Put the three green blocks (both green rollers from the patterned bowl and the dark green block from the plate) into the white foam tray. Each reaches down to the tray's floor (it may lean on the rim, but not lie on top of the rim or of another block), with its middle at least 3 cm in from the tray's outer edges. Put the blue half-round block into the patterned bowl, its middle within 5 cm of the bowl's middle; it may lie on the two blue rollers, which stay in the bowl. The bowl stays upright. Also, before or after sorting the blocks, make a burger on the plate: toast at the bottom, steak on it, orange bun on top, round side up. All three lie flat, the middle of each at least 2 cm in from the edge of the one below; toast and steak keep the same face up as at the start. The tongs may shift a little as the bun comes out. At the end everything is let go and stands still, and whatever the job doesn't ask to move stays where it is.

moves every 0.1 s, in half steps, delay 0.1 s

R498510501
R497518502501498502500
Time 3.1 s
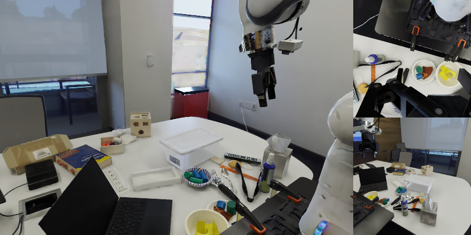C519 R579544420528595487440506420087e630455334

R492542506501496502500
R487566509502492503500
R485586510502490506495
R485596510502488506495
R486598512502488506494
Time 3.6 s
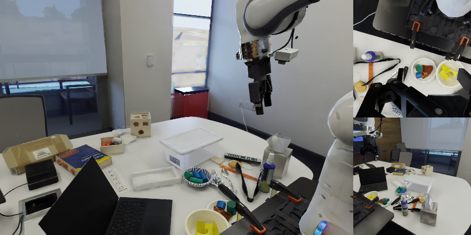C519 R577552421527596488442506419084e628453337

R487598513502488506500
R486596515502488506495
R486596515503486505500
R486596515503486505494
R486598515503486505500
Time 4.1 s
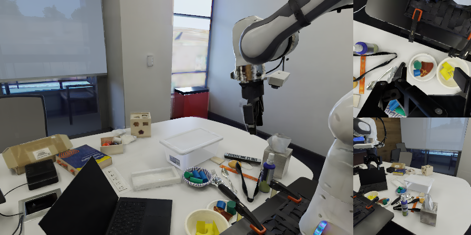C519 R574569423524597490446504416076e623450344

R487598513502486506495
R487598513502488506500
R486598515502488506495
R486598515502486506500
R486598515502486506494
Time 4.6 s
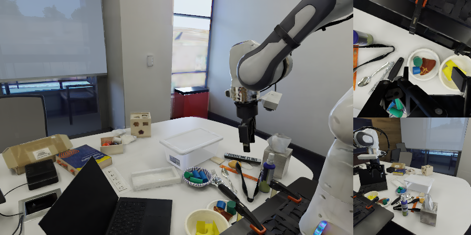C519 R571586425520598493452504413070e615447356

R486598515499486506500
R486600515499486506494
R486600515499486506500
R486600515501488504495
R485600517501488504500
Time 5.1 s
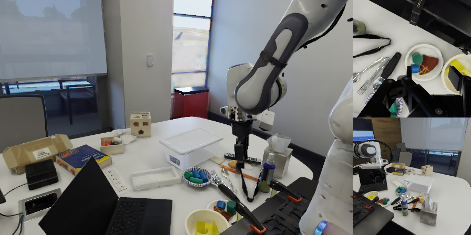C519 R568603427517598494458502409062e602448372

R483600521501488504500
R482600524501488504500
R484602523501486504500
R484602523501486504500
R489600520501488504500
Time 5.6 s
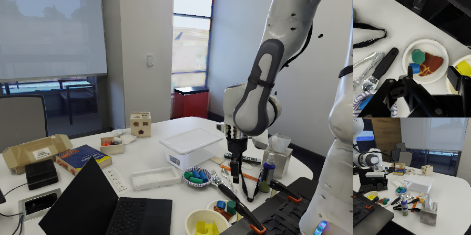C519 R565620428514599495463501407059e588454390

R492592517501488504500
R494578516501490504500
R497564514502490503500
R499552513502492503500
R500542510502492503500
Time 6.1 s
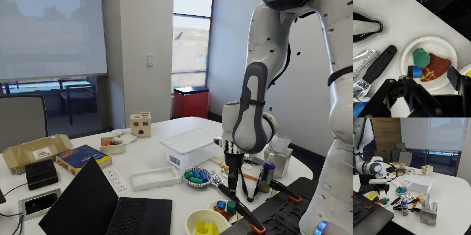C519 R565634430512599495468500405059e577465404

R500534510502492503500
R500528510502494503500
R500522510501494502500
R500520507
R500518507
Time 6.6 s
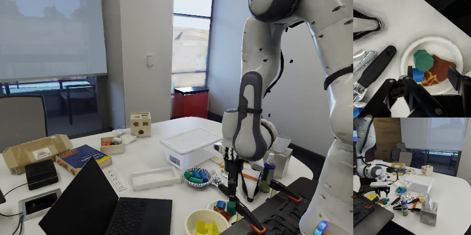C519 R565640430511599496469499405059e573471409

R500518507
R501514504
R501508504
R500504507
R500500507
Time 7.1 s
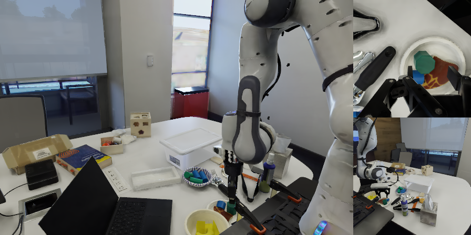C519 R565643430511599495470499405059e572473410

R500498507
R499498506
R501498504
hold
hold
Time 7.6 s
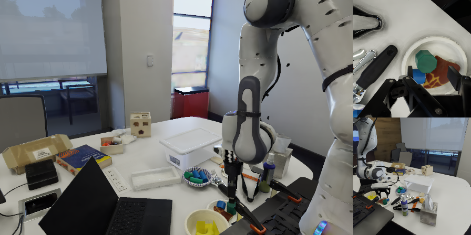C519 R565643431511599496471499404059e572474410

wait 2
R499506498500504500500
R498512501500506500500
R498530501500508500500
R499542503500510500500
R499542503500510500500
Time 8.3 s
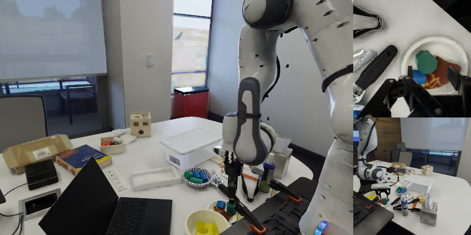C519 R565644431510599496471499404059e571475411

R499542503500510500500
R498538504502508499500
R498534504502508499500
R498530504502508499500
R498526504502508499500
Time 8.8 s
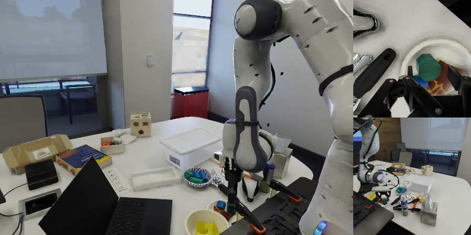C519 R565651430510599496471499404059e567481415

R498524504502508499500
R498522504502508499500
R498518504502508499500
R497516502502508499500
R497512502502508499500
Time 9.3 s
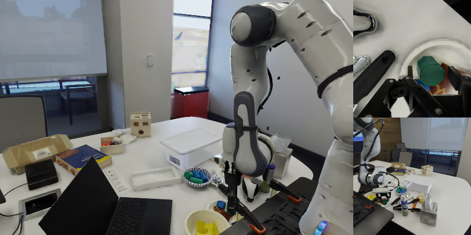C519 R566654430510599496471499404059e565485416

R497508502502508499500
R495504503502508499500
R495502503502508499500
R497502502502508499500
R497502502500508500500
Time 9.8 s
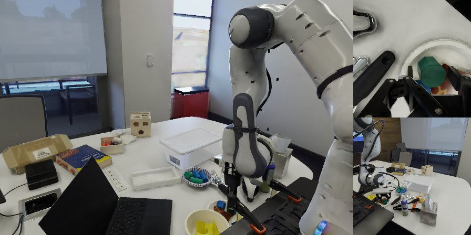C519 R566655431510599497470500405059e565486417

hold
hold
hold
R498502497
hold
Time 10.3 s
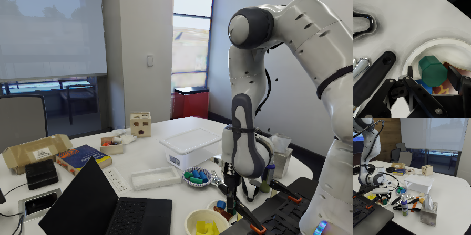C519 R565655431510599497467501406059e564486417

R501500497498500501460
R502500499500500500460
R503500501500500500460
R503498501499498498460
R503498501500498500461
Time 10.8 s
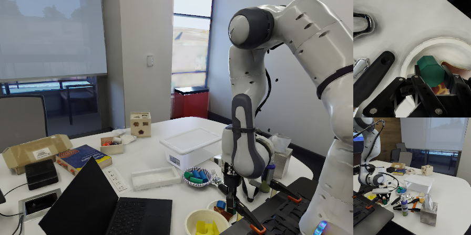C519 R565655431510599497466500406038e565486417

R503498501500498500462
R502498499500498500462
R502498499
R502498499
R502498499
R502498499
R502490499
R502480499
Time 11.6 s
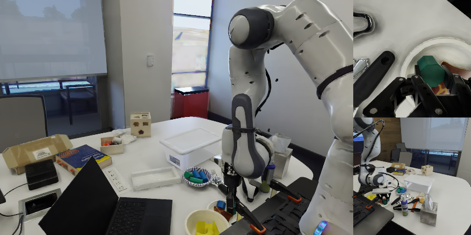C519 R565655431510599497467500406038e565486417

R500454500
R498428501
R486408507500510500490
R473396511500520500490
R452406518498530501490
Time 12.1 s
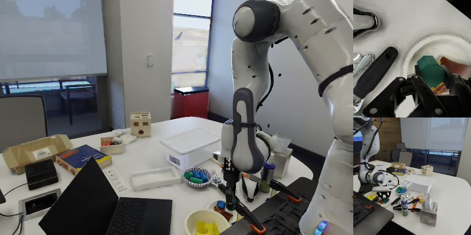C519 R564650433510599497466500406038e567481414

R437422521498538501490
R425444525499542503490
R419464531501544502490
R414482534500544500490
R411492536500544500490
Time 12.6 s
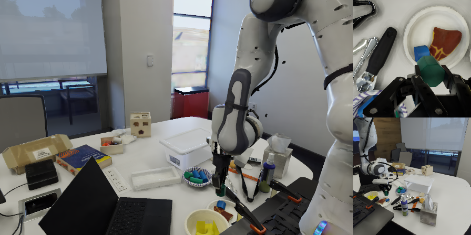C519 R552638438507600496447500415038e574471409

R408498539500544500490
R406502540500544500490
R405508538500542500490
R405510538500542500490
R403512539500544500490
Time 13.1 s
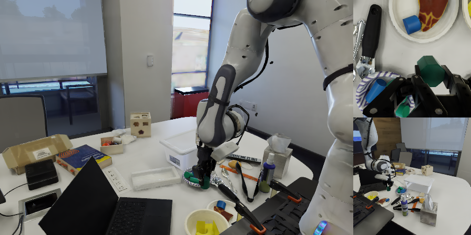C519 R537636446504600495428500431038e571472408

R403512539499544498490
R403512539499544498490
R403512539501544497490
R404514541502544499490
R406514542502542499490
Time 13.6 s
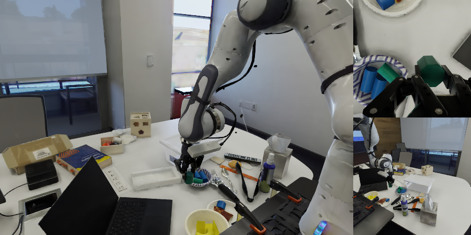C519 R520636453501600495413499451038e564477409

R406514542501542497490
R407514544501544497490
R407514544502544496490
R404514544502544496490
R404514544502544496490
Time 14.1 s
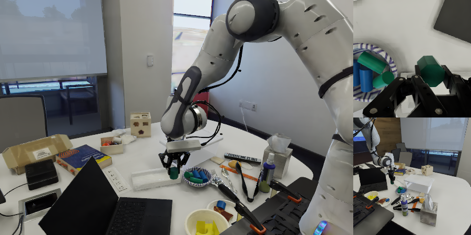C519 R504636461500600496404499473038e557484408

R404514544502542496490
R404516544502542496490
R404518544502542496490
R404522544502544496490
R404524544503544498490
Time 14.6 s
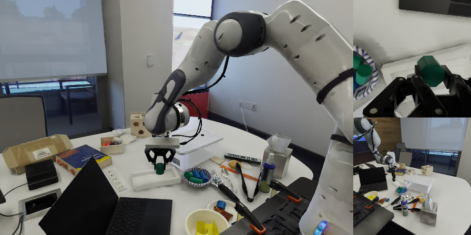C519 R489636468499600498400499498038e550493407

R404534544503544498490
R409540540502540496490
R428538529502530496490
R444546521502526496490
R457552515502522496490
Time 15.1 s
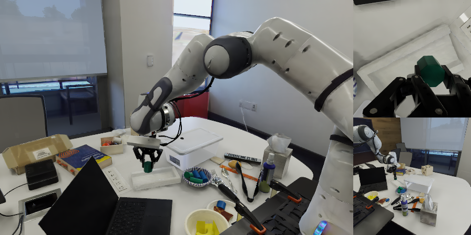C519 R475640475499600499402499520038e544505408

R467548508502518496490
R475546505501514497490
R480540499501510497490
R486534497501506497490
R488530496
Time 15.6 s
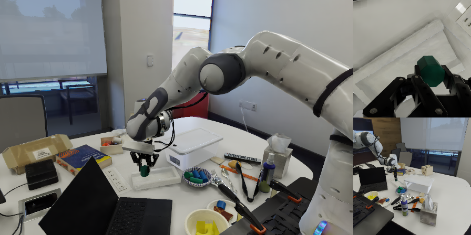C519 R471647478499600500404499527038e542515409

R489528495
R491522494
R491520494501506497490
R491520494501506497490
R491518494
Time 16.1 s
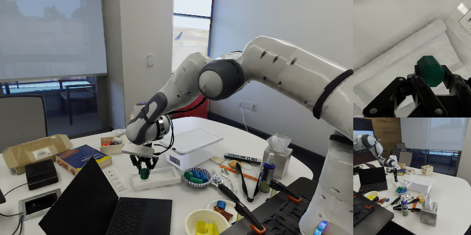C519 R471650478499600500404500527038e542518409

R493516493
R493514493
R493510493
R493508493
R493506493
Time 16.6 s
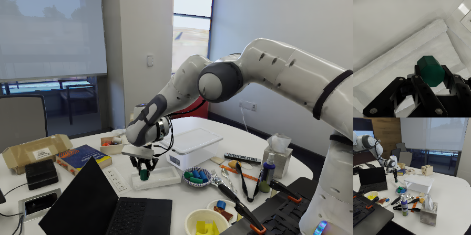C519 R471652478500600500404500527038e541520409

R493506493
R494506495
R497504495
R498504497
hold
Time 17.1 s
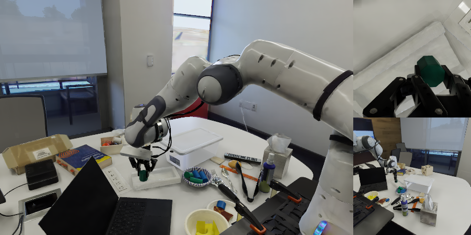C519 R470653477500600500404500529038e541521408

hold
hold
hold
hold
hold
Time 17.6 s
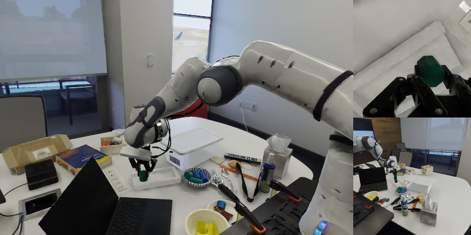C519 R470653477501600500404501529038e540521408

hold
R502498499498500501516
R502498499498500501516
R502498499498500501516
R502498499498500501511
hold
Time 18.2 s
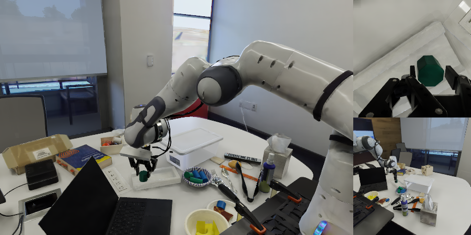C519 R470653477501600500404501529053e540521408

hold
hold
R498498497
R498498497
hold
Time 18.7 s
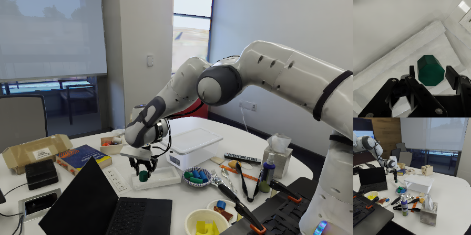C519 R470653477500600500405500530054e541521408

hold
hold
R500488500
R502480499
R503458498
R506440498
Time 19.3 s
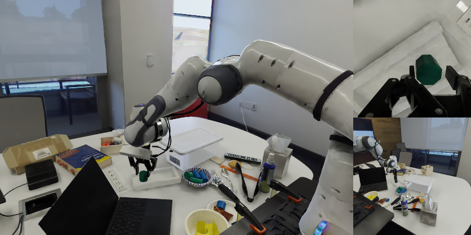C519 R469652477500600500404500529054e541520408

R518422495
R532412493501504497500
R554416490501506497500
R573424489499508496500
R591442489499508496500
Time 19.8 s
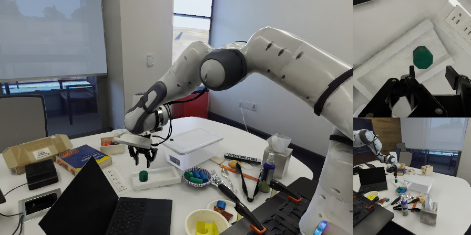C519 R470639478499600500405499531054e543510407

R601458489501508497500
R607474490502508499500
R608486492504508499500
R609492493504508499500
R605494494506508501500
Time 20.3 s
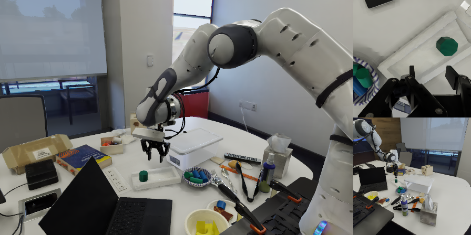C519 R486632478501600498406502535054e547496407

R603494495506510501500
R601492496504510502500
R601492499504508502500
R599492500506508501500
R595494501506508501500
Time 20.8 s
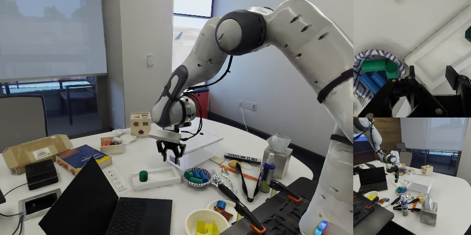C519 R504633477501600497408502540054e553489407

R585496500507508503500
R568498500507506503500
R554502502507506503500
R543506502507504503500
R534506504507504503500
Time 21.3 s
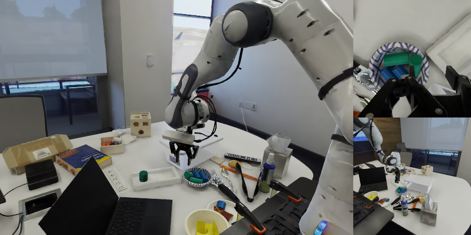C519 R517634477501600497410502544054e557484409

R528506505506502501500
R522506507506502501500
R516504509507502503500
R510506510507502503500
R507512510505502504500
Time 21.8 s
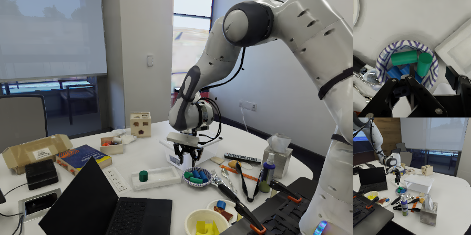C519 R522636476502600497411503545054e558484409

R502514511505502504500
R501512512507500503500
R501510512507500503500
R501510512507500503500
R501510512507500503500
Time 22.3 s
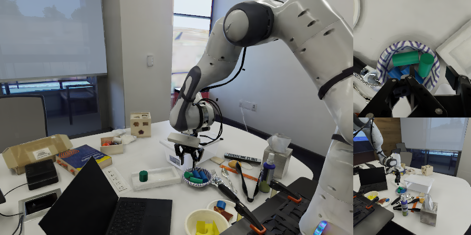C519 R522636476501600497411502545054e558484410

R502510513506502501500
R501508512
R501506509
R500504507
R499502506
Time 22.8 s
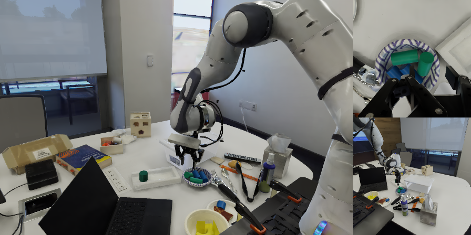C519 R523638477500600499411501545054e558485410

R498500504
R498498504
R498498504
R498498504
hold
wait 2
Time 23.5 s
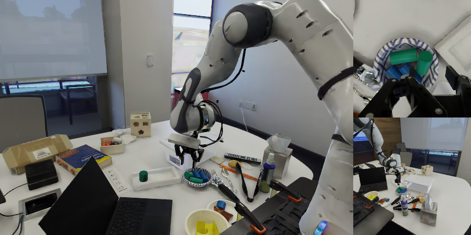C519 R522637477500600500411500545054e558485410

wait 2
R501510497
R501518497500502500500
R501530497
R499540498500504500500
R496532501
R492534503
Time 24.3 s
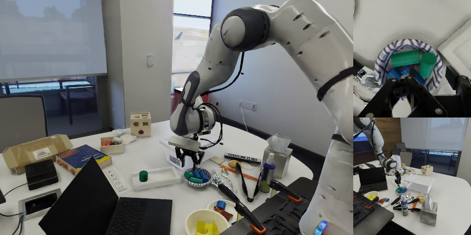C519 R524641477501600499411502546054e557488411

R491530504
R489526502
R491524501
R492522503
R492522503
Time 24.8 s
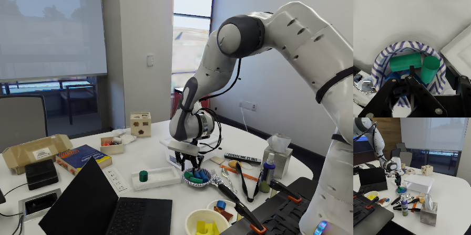C519 R523646477502600499412502547054e555492413

R492520503
R492518503
R492516503
R492510503
R492506503
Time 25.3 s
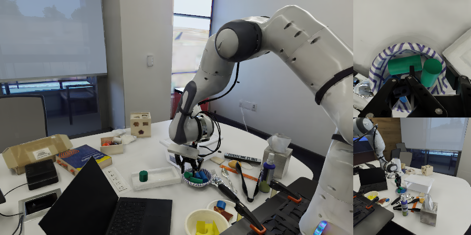C519 R523649477502600499412502547054e554494413

R492504503
R492502503
R496502501
hold
hold
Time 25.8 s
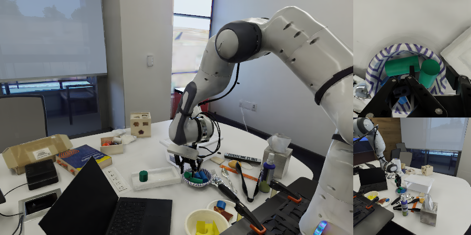C519 R522650477501600500412501547054e555495414

hold
hold
hold
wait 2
R502498499500500500460
R502498499500500500460
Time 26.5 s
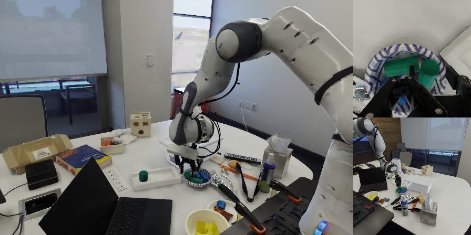C519 R522650477500600500412500548053e555495415

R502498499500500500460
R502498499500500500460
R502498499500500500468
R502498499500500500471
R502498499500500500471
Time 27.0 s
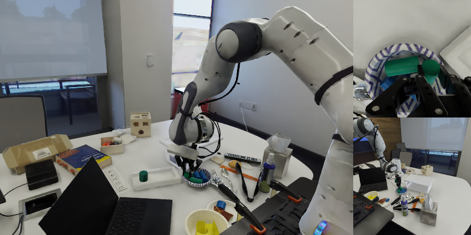C519 R522650477500600500412500548029e555495414

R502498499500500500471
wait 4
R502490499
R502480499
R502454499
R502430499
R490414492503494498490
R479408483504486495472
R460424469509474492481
